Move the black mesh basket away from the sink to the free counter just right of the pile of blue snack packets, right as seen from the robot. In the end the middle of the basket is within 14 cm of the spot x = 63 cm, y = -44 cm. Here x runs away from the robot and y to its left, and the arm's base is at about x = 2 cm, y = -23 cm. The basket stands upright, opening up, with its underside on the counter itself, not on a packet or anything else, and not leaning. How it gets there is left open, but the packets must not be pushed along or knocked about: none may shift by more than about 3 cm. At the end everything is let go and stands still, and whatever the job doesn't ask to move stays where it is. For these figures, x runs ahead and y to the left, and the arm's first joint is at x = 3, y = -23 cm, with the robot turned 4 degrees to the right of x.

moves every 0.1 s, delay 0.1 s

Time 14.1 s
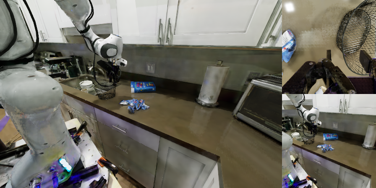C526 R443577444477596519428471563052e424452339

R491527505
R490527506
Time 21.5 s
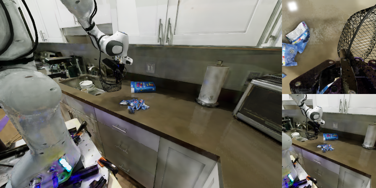C526 R456573441478596519430471565004e425451336

R529496479501497500496
R529495479501497500496
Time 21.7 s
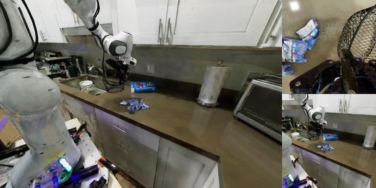C526 R462573438478596519430471565004e426451335

R531495479501497500496
R536495477501497500496
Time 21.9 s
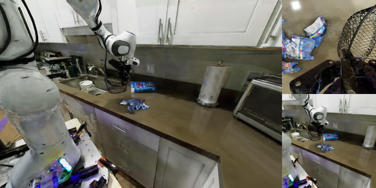C526 R467573435478596519430471565004e427451335

R530495481
R531496481
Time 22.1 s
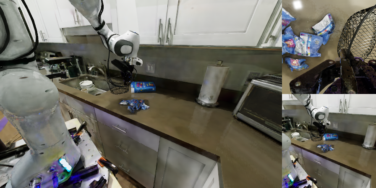C526 R473573432479596519430471565004e428451334

R532497481
R536498480501497500496
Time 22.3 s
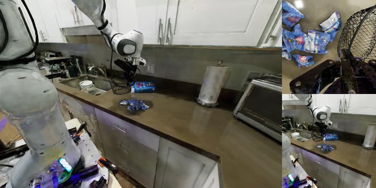C526 R478572429479596519430471565004e428451334

R531499483
R533500484
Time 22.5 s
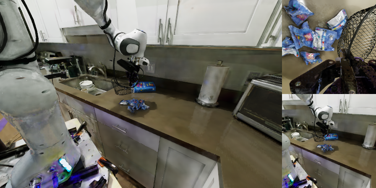C526 R483572426479596519430472565004e429451333

R534501484500497501496
R538502482500497501496
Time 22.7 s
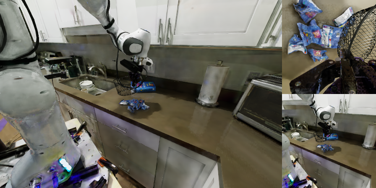C526 R490571423480596520430472565004e431451333

R532502486500497501496
R534502485501497501496
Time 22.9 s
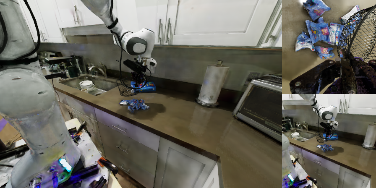C526 R496571420479596519430472565004e433452334

R535502485501497501496
R539501483501497501496
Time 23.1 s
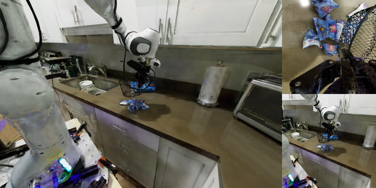C526 R500572418479596519430472565004e434452335

R532501486500497501496
R533501486500497501496
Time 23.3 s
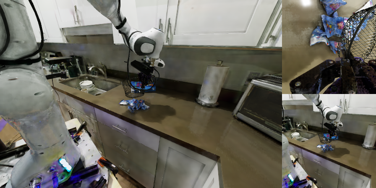C526 R507572414479596520430472565004e437453335

R534501486500497501496
R538501484501497501496
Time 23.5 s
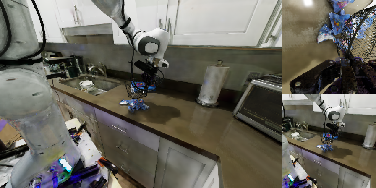C526 R511572412479596519430472565004e439454336

R532501486501497501496
R534502485501497501496
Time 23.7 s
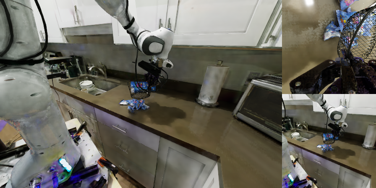C526 R518571409480596519430472566004e441455337

R535502485501497501496
R539501484501496501496
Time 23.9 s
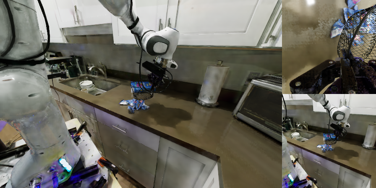C526 R521572407480596519430472566004e443456337

R533501487501496501496
R534501487501497501496
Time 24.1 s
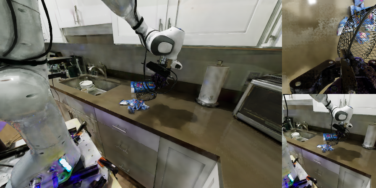C526 R527571404479596519430472565004e446457338

R536502487501497501496
R539501485501497501496
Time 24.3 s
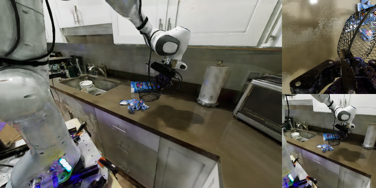C526 R532572402479596519430472565004e449458339

R533501488501497501496
R535502487501497501496
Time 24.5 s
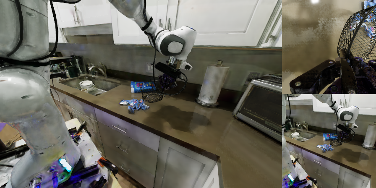C526 R540571398480596519430472566004e452460339

R536502487501496501496
R540501485501496501496
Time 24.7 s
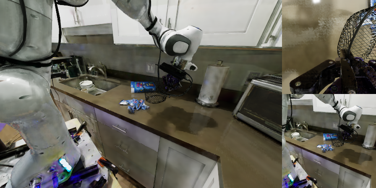C526 R543572396480596519430472566004e455462340

R534501488501496501496
R535504488501497501496
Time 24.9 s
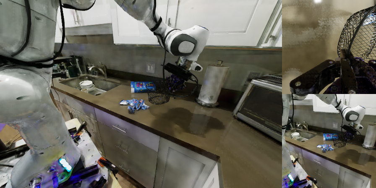C526 R550571393479596519430472566004e459464341

R537507488501497501496
R540509486501497501496
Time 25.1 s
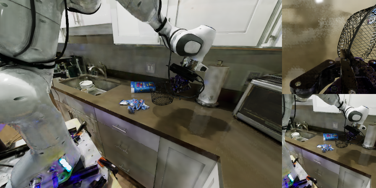C526 R555572390479596519430472566004e462467341

R533509489502496501496
R530518491502496501496
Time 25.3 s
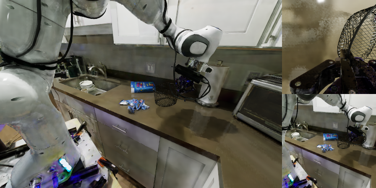C526 R560573388479596518430472566004e465469341

R526527494502497501496
R524532496502497501496
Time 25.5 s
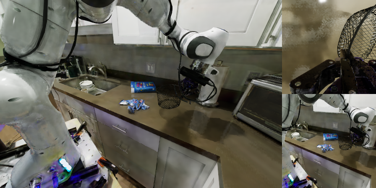C526 R565576385479596518430473566004e470473342

R520529499503497501496
R515527502503497501496
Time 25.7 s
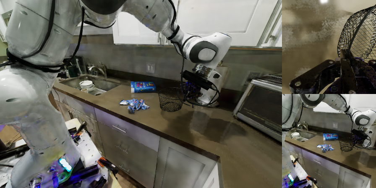C526 R567580383479596517430473566004e472475342

R510523505504497500496
R506519508504498500496
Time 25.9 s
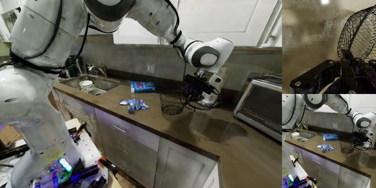C526 R570584382478596516430473566004e475479343

R504516509505498500496
R502513510505498500496
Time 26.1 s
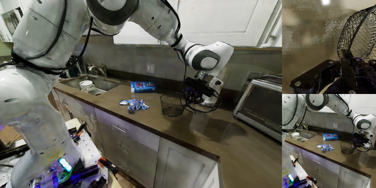C526 R570588382478596515429474566004e476480343

R502511510506498500496
R502507510506498500496
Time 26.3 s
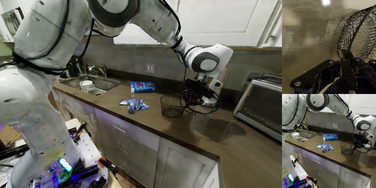C526 R571590382478596515429474566004e477481343

R501507510506498500496
R501508510506499500496
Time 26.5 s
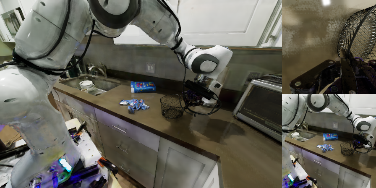C526 R571591381478596515429474566004e477482344

R501509511506499500496
R501508511506499500496
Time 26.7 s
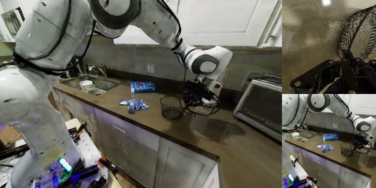C526 R571592381478596515429474565004e477482344

R500506511506499500496
R500506511506499500496
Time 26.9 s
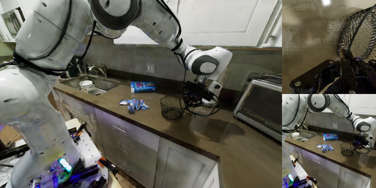C526 R571592381478596515429474566004e478483344

R500506511506499500496
R500506511506499500496
R500505511506499500496
R500504509505499500496
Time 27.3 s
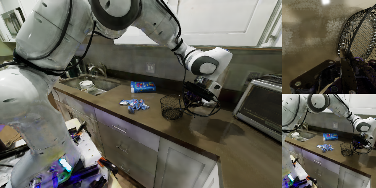C526 R571593382478596516429472565004e478483344

R500502505503499500496
R500500502
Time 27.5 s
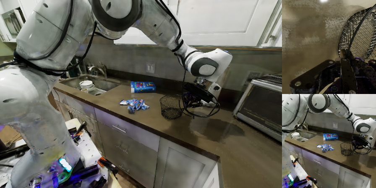C526 R571594384478596519429471564004e478483344

hold
hold
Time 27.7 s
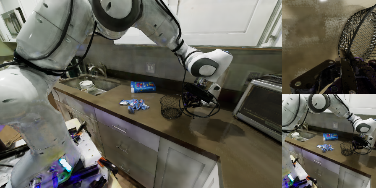C526 R571594384478595519429470563004e478483343

hold
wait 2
R500499500500500500540
